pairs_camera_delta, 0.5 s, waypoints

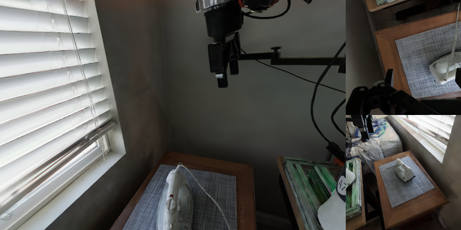R 145 -88 431, 25 87 43, -54 49 -68, 87. Camera 516, -6 -92 -39

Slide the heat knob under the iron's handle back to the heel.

position x=-133 y=+155 z=+1 rotation rx=-2.9 ry=+33.3 rz=+9.9
